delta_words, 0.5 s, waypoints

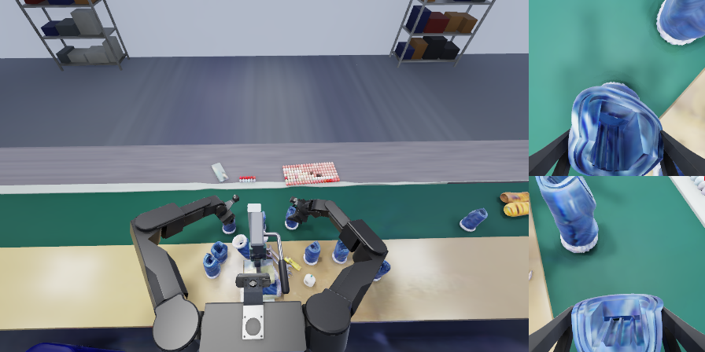R 141 1095 668, -66 71 26, 33 -5 94, 67. L -189 1101 646, 20 97 16, 64 0 -77, 68. Camera 1227, 0 77 64, 100 0 0

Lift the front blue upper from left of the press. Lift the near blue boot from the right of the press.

R left 7 down 3 near 1 tipaway 0 close 41 L right 0 close 40
